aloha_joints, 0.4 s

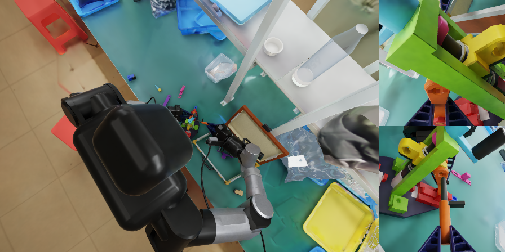R joints -59 -46 83 -72 -160 45 103, 331 19 99, -17 89 -41, 59 43 69, 11. L joints 21 35 -30 -105 0 -13 125, 293 118 66, 77 -57 -28, -57 -43 -70, 14. Camera 118 -109 1044, 13 19 -97, 81 -58 0
[0.368, 0.616, -0.525, -1.829, 0.008, -0.226, 2.179, 0.13, -1.023, -0.796, 1.449, -1.250, -2.784, 0.783, 1.803, 0.11]

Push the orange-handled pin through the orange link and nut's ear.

[0.368, 0.616, -0.525, -1.829, 0.008, -0.226, 2.179, 0.00, -1.025, -0.784, 1.454, -1.232, -2.786, 0.791, 1.792, 0.00]
